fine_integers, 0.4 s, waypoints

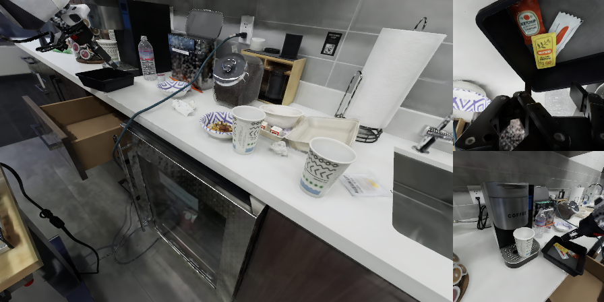R 557 242 92, 56 -11 -82, 16 99 -3, 54. Camera 191 -675 313, 66 47 -59, 63 -77 9
55659,24217,9208,1869,25306,-1012,5441

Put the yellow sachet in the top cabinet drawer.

56263,24176,1862,2533,25239,-719,5533
